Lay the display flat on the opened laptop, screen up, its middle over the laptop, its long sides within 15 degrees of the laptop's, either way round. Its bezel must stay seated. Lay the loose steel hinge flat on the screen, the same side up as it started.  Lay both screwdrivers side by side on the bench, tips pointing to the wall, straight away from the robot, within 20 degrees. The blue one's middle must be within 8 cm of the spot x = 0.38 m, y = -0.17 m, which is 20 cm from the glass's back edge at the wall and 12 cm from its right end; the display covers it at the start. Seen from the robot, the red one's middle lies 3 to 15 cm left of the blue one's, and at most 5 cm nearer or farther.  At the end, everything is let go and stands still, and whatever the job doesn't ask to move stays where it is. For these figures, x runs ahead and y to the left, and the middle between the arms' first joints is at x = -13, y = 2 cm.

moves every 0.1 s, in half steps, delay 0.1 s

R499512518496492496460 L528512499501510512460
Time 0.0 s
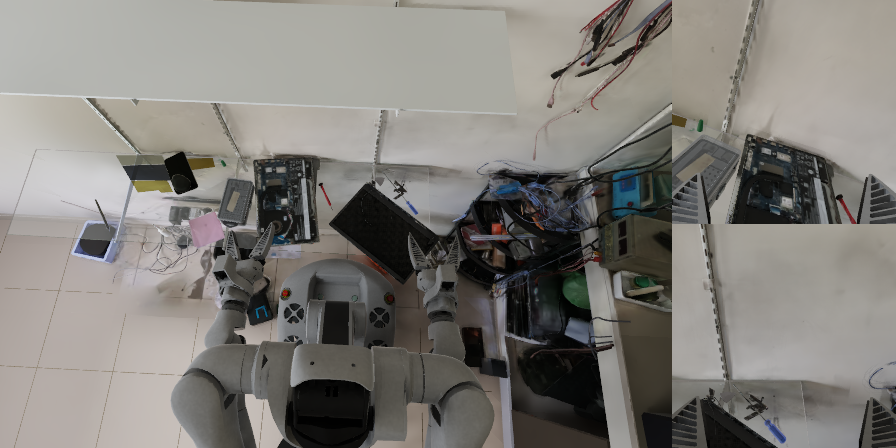C571 R568763330506533594600497495119e538725172 L437766340506536593594467506118e443723174

R500524534492484494460 L556524499501520522460
R498514532494486496460 L546522498501516518460e424496500
R496514534494486494460 L546522498501516518475e420500506
R496522540492482494465 L566528497501522524484
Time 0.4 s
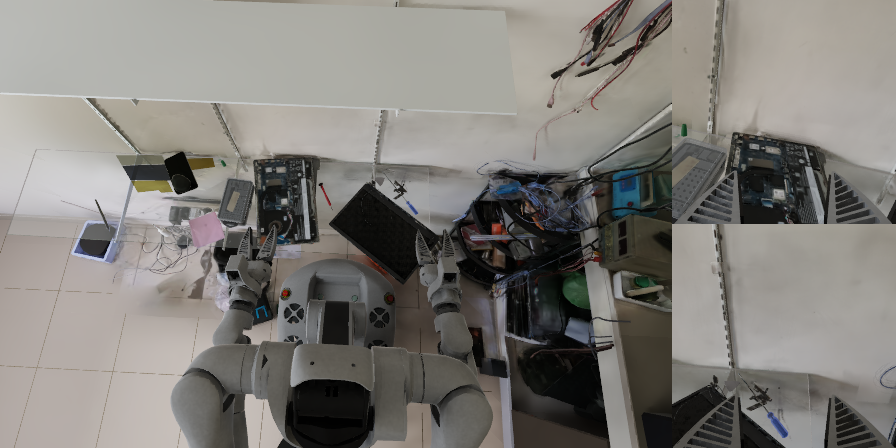C571 R568768335499539592600493505042e545736178 L447770340512536593598480495052e434723174

R498514534494486496489 L550522498501516520500
R498510532494488496500 L548518500501516518500
R498518534490484496500 L558524499501520524500
R499512528494488496500 L544522500501516518500
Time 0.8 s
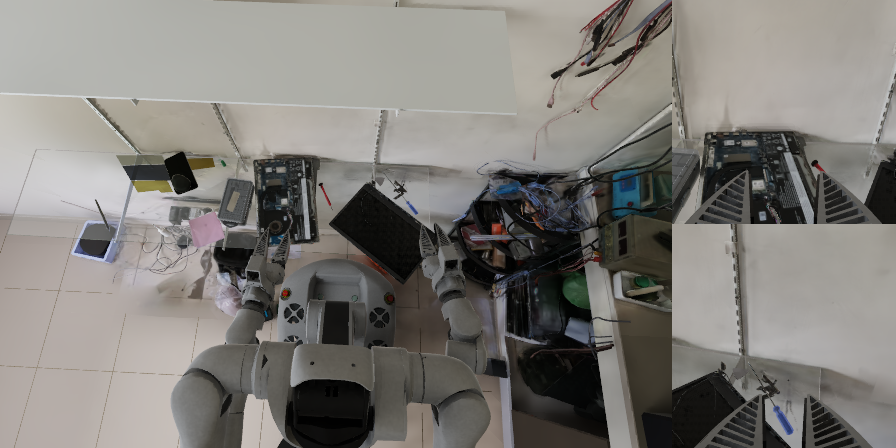C571 R568772341490546588598491516029e556747189 L458774340519538591598495482049e424726177

R499510530492488496500e565536561 L546522498503518518500
R500520532486484497500e582538580 L558528497503522524500
R503510528492488496500 L544520500503516518500
R503506528492488498500 L542520496507516518500
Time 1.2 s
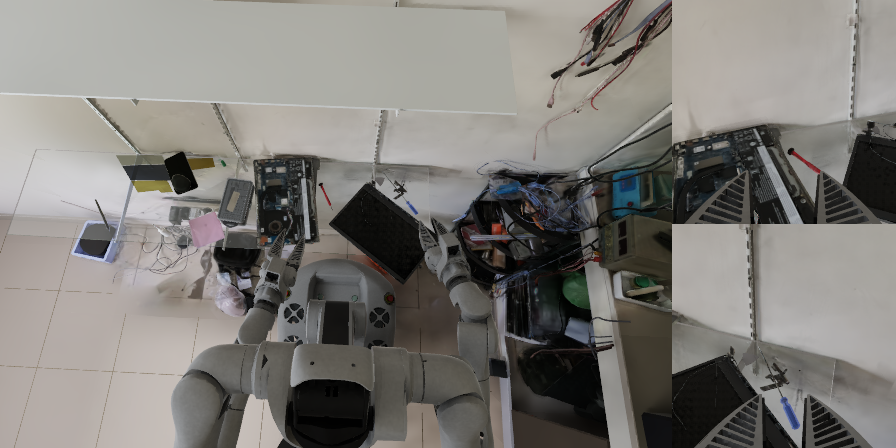C571 R568775346484552584596490525029e569755203 L468778339525539589595508470049e417729182

R501518528484484499500 L552528489511522523500
R506518536482482497500 L557532481515526525500
R506514540484482497500 L553530477519526523500
R508514540484482497500 L551532473521528521500
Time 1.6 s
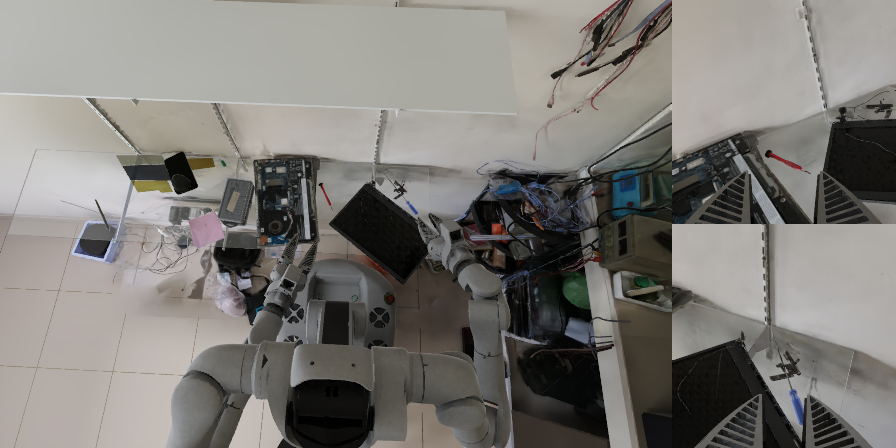C571 R568780351474562574593494537029e583756219 L478784336533535588586527457049e409731187

R506516536484480499500e586472588 L551532471521528519500
R508514536484482497500e584460584 L549532472523526521500
R510516538482482497500 L549532472523526521500
R512514537482482497500 L549532472523528519500
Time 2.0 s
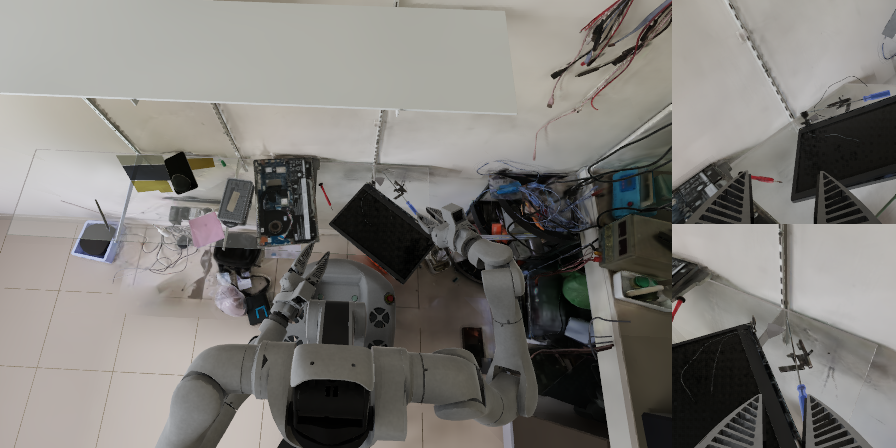C571 R568785357465571560587500550029e598751236 L489790331545527585571547448049e402732194

R512512535484484497500 L549530474523528519500
R507506530484484499500 L549530474523528519500
R505502524484484501500 L547530476523526519500
R505496516484486501500e545436558 L547530478525526517500
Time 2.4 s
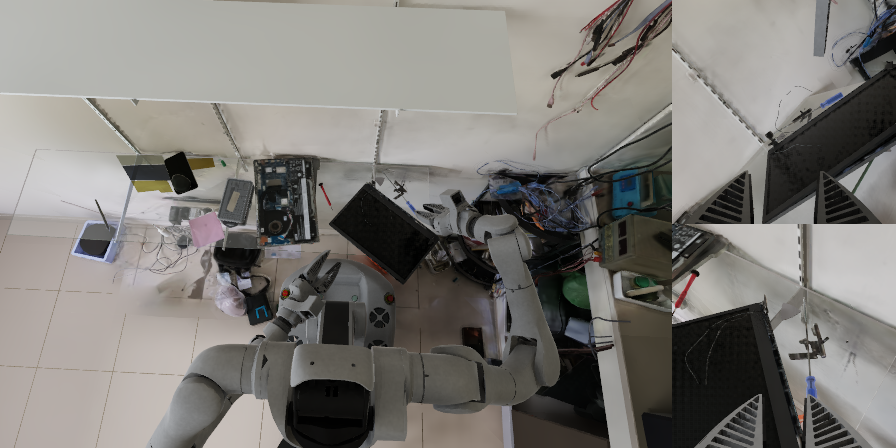C571 R568790360458579545580509560029e608741250 L499795325558521579553564444049e397736203

R500492506484486503500e541436552 L547530480525528513500
R506488502484490503500 L545530480525530513500
R496486492484490505500 L545530482527530513500
R494488490484490503500 L545528482527530511500
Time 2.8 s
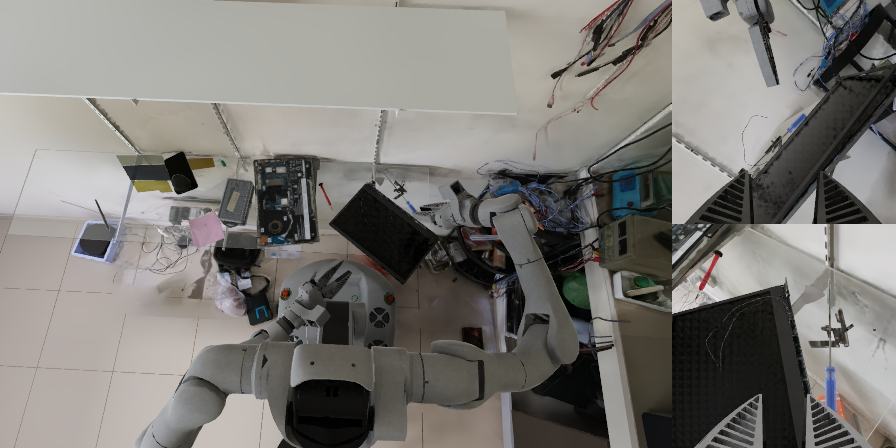C571 R566791357451582529573521565029e613732260 L510801320572514568535578448049e395741214

R494492490484492503500e512460541 L543528484527528511500
R500494506488496499500 L543528486527528511500
R503498514490498494500 L543528488527528511500
R505508524491500488500 L542524496527528511500
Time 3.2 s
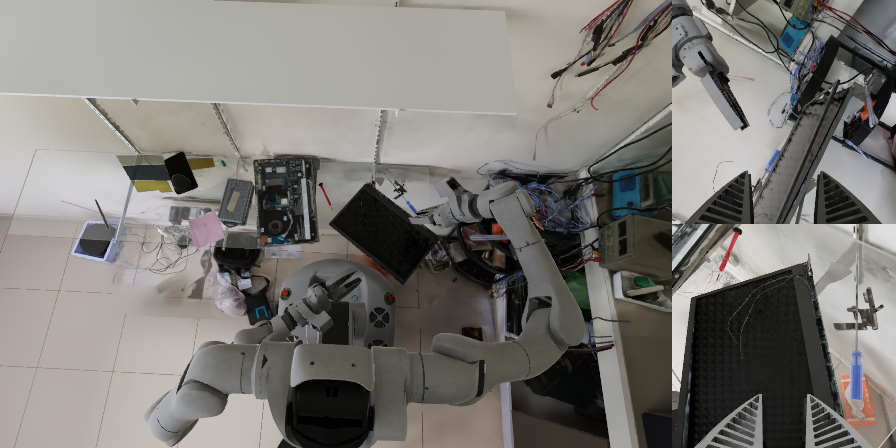C571 R564793355451586516570528566029e613727269 L520807314584509554518589457049e396747226

R504516532493502484500 L540522502529526511500
R504520542497504482500 L541518510530524509500
R506526548497506478500 L541514516530524507500
R506528546497506478500e491454561 L537510520530522505500
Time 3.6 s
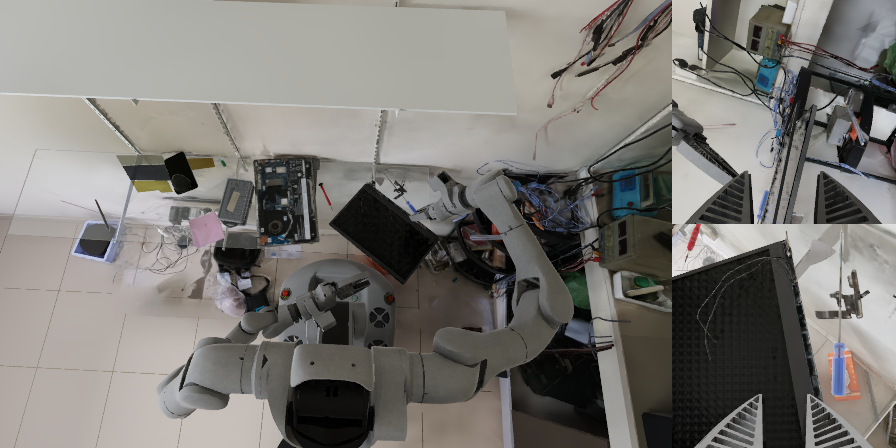C571 R565802358463592509574524562029e610725279 L530811313592505538505596474049e399752240

R519502561503506482500 L531508520526518503500
R513500551503504486500 L525506517520514503500
R503500528502502492500 L515500511510508502500
R503498524502502494500 L512500507508508502500
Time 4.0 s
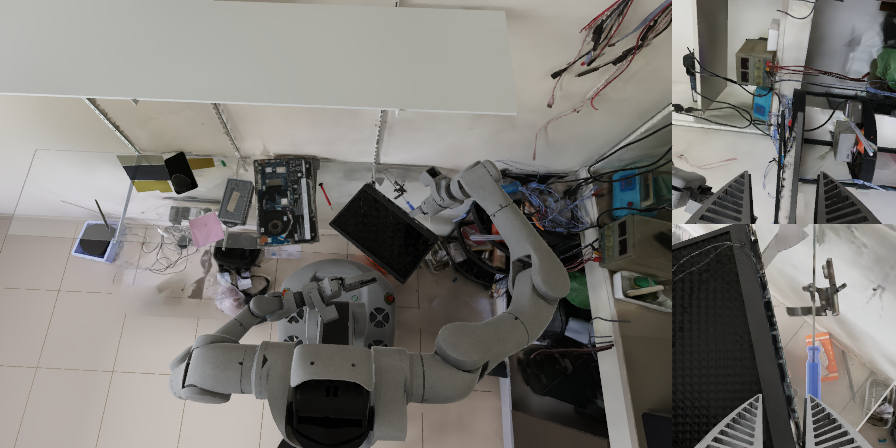C571 R567804366473596511578515560029e607720287 L535813315596503529501599487049e403755251

R503508516500502492500 L514504503510510502500
R501508516500502492500 L514504507510508502500
R503502518502502494500 L512502505508506502500
R503502516500502496500 L510500504508504500500
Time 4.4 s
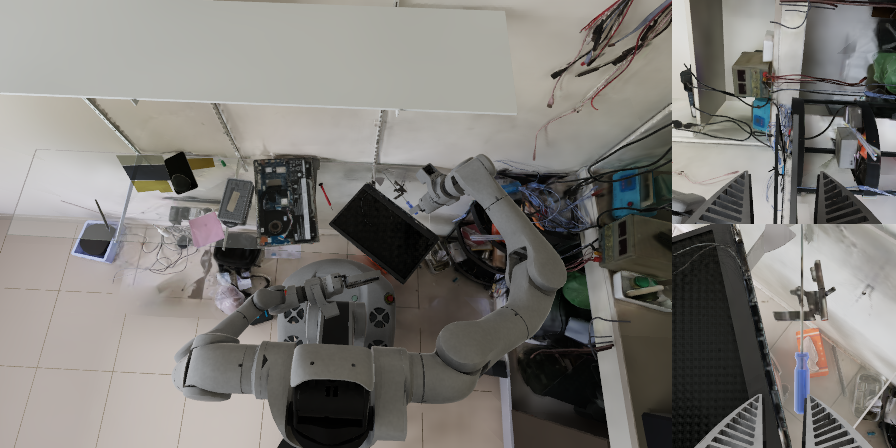C571 R568807368478597511580511559029e606718291 L538814315597502524499600493049e405755256

R502504510498502496500 L508502504506504500500
R501502512500502496500 L508504506506504502500
R501502512502500494500 L508502504506504502500
R500504508e499480512 L506500502506504500500
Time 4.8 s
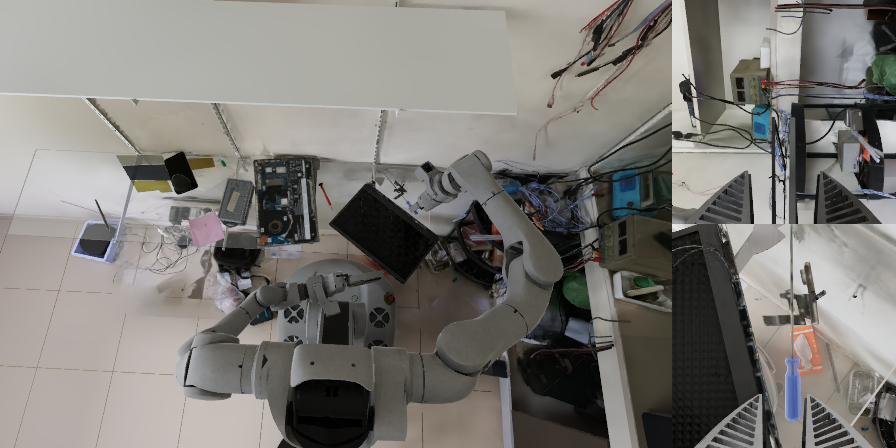C571 R568808370482598510581509558029e604717293 L540814315598502521499600497049e406756258

R500500506e502482508
R505488516 L500500504
R502494508
R500498504
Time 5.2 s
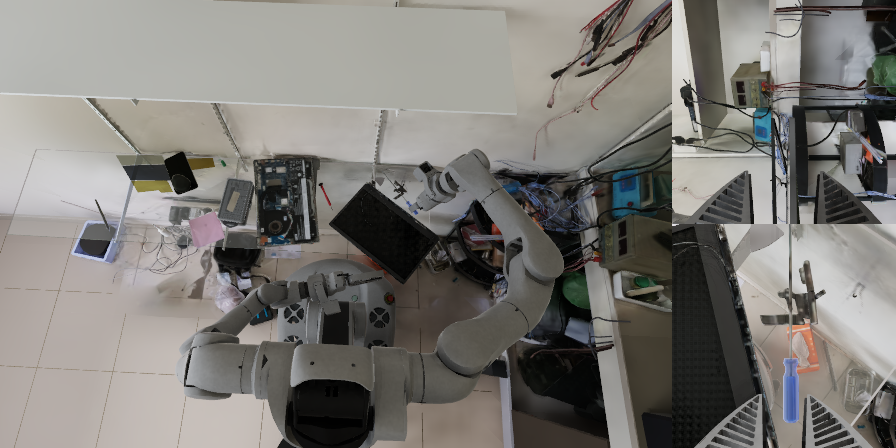C571 R568809370483598510581508559029e604715294 L540814315598501520499600499049e407756260

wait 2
R498500506500500500494 L502500504
R496504508500500500494 L504500506
R494504510 L506500506
R496504508e500482510 L504500504
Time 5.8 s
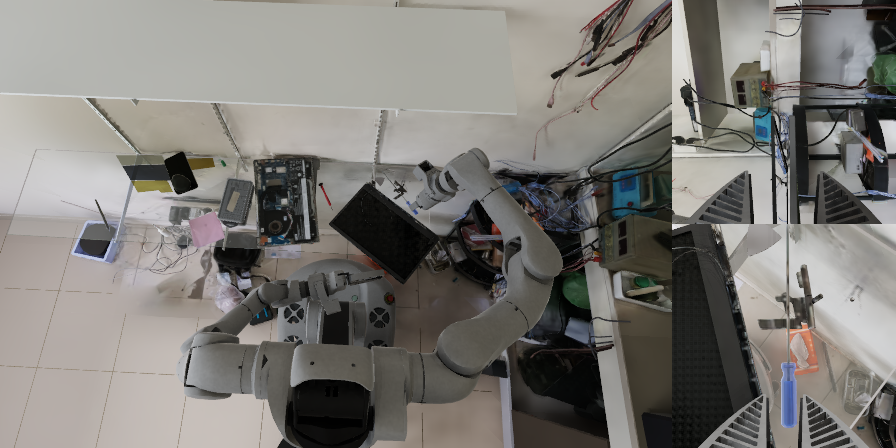C571 R568809371483598510581508558023e604714295 L541814316598501520499600499049e408756260

R496504508e500476510 L504500504
R501492524 L506500504
R499496518 L506502506
R496504508 L504502504
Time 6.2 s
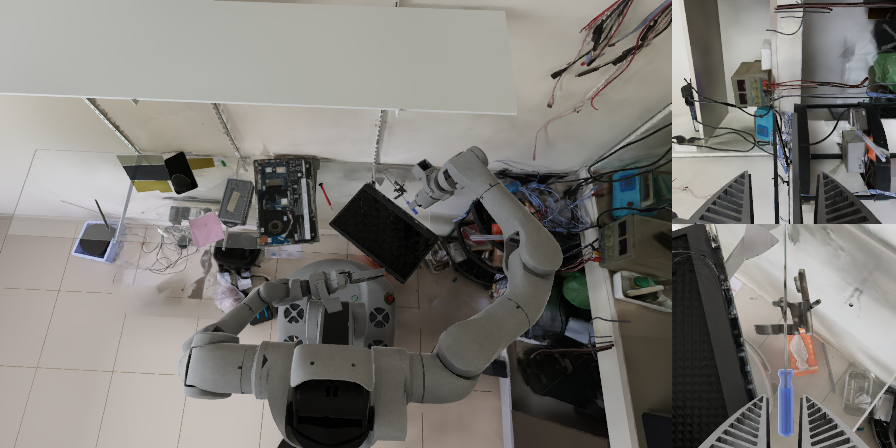C571 R567810373483598510581508558023e603712297 L541814317598501521499600500049e408756261

R496506508 L504502504
R496506508e497480512 L506502504
R494504508e497476512 L506502504
R499488526 L504502504
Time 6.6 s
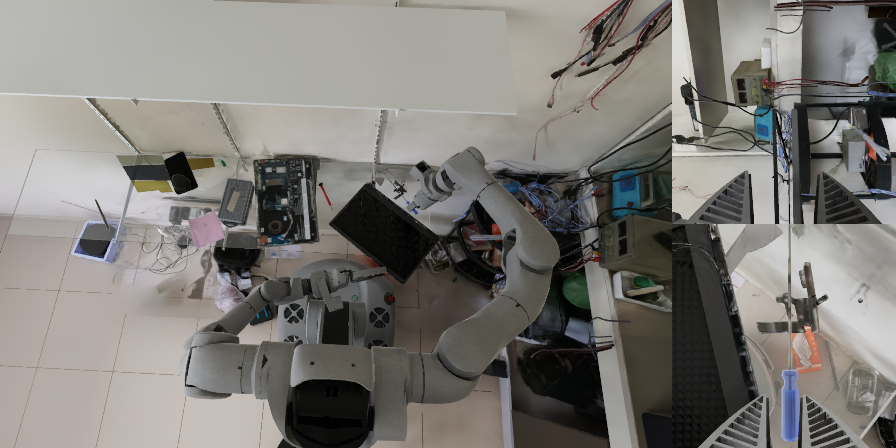C571 R567812373483598509581509558023e603711298 L542813318598501521499600500049e409757262

R497498514 L506502504
R496510502 L506502506
R498512500 L506500506
R500514496e498490504 L506500506
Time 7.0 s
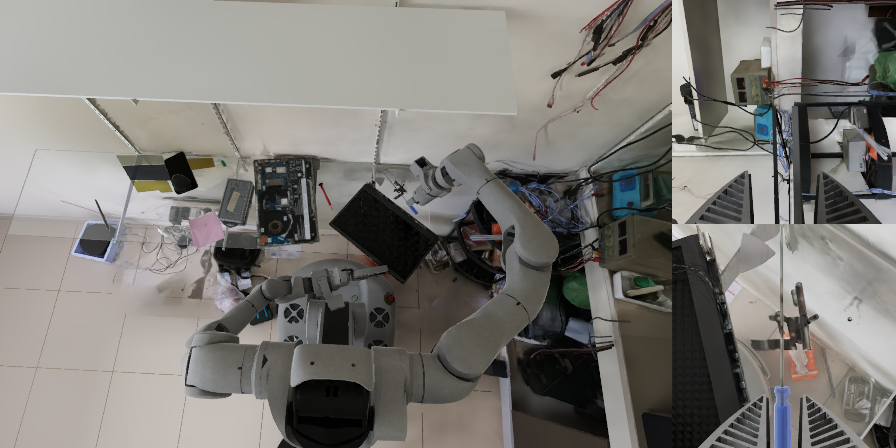C571 R566812376482598511581508558023e602709299 L543813320598501520499600500049e410757263

R500514496e500486504 L508500506
R499496512 L506502506
R498498508 L506500506
R500504500 L506500508
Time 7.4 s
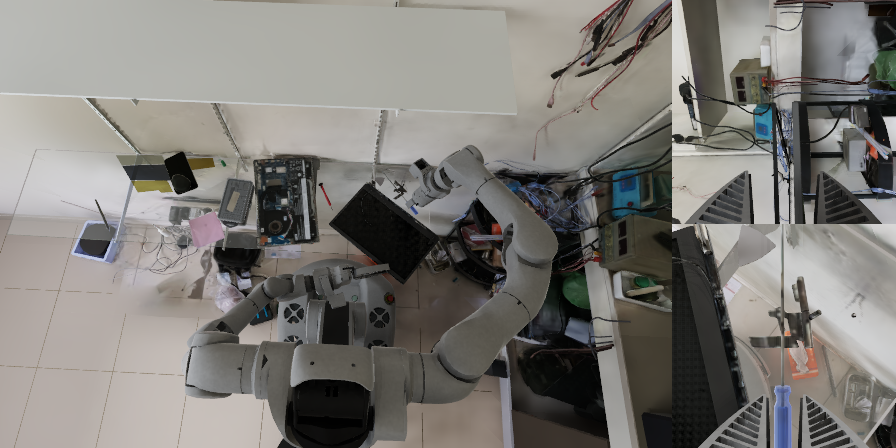C571 R566814375482598510581508559023e602708299 L545813321598501520499600500049e411757264

R500506500 L506500506
R500506500 L506500508
R500506498e498488506 L508500508
R500506496e500486504 L506500506
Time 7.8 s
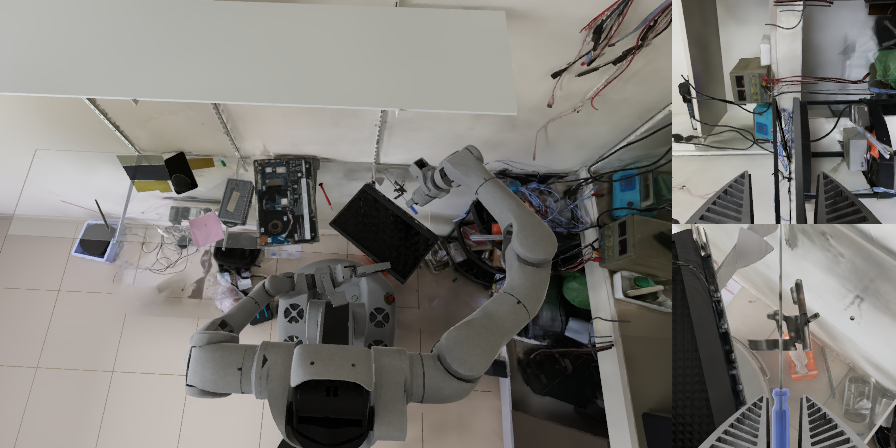C571 R566816374483598509581509558023e602708300 L546813323598501520499600500049e412757265

R499492512 L504500502
R498498506
hold
R500506498
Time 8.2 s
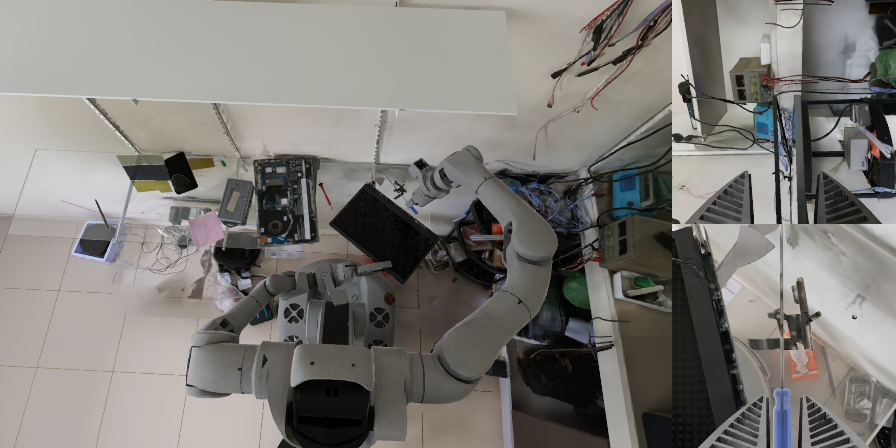C571 R566815376482598510581508559023e602706300 L546813323598501520499600500049e413757265

R500506498
R500506498e498490504
R500506500e498488506
R498496510
R498498506
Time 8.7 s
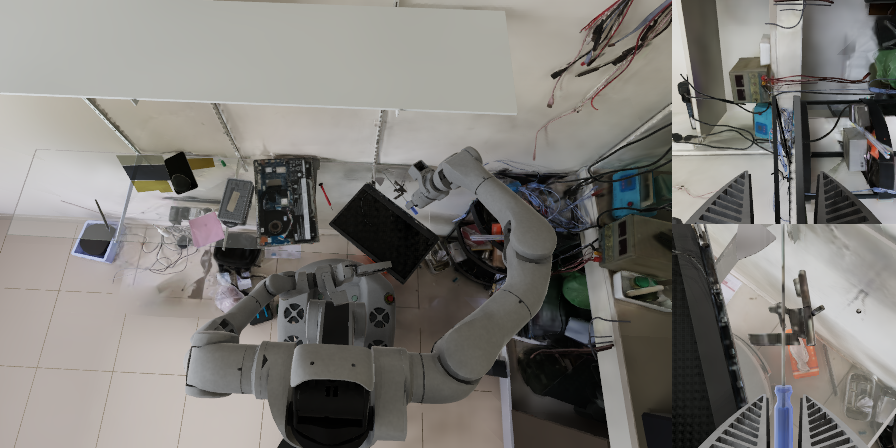C571 R566816375483598510581508559023e602706300 L546813323598501520499600499049e413757265

hold
R500502502
hold
R498502500
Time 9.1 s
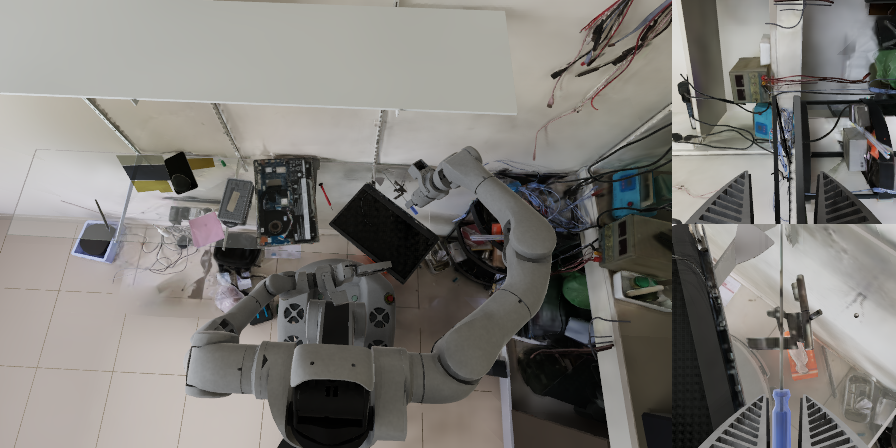C571 R566816376483598510581508559023e602705301 L546813323598501520499600499049e413757265

R498504498
R500504498
R500506498e498490504
R500506498e498490504
R500500500
R500500500
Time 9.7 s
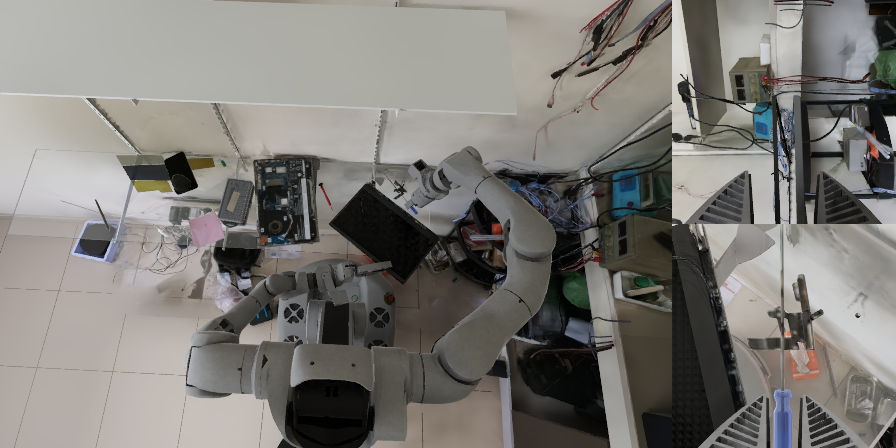C571 R566814377482598511581508558023e602705301 L546813323598501520499600499049e413757265

R503504486
R504498490
R502496496
hold
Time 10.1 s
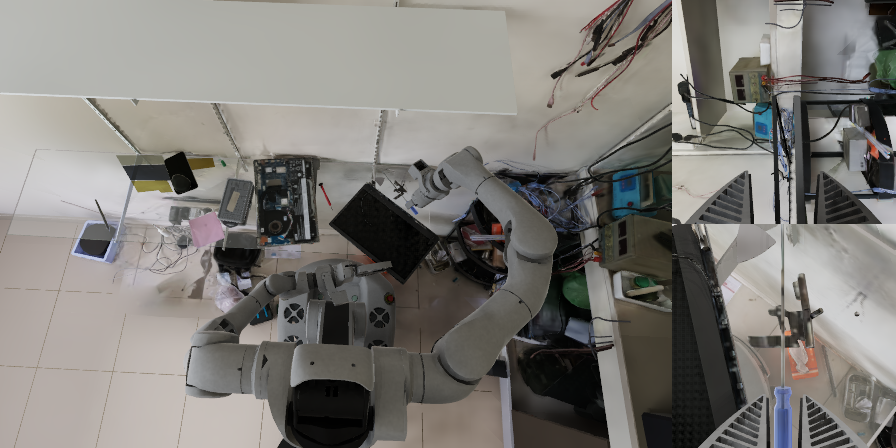C571 R566815375483598510581508559023e602705300 L546813323598501520499600499049e413757265

hold
R500498498
R500500498498500502500 L500500502
hold
R502504500
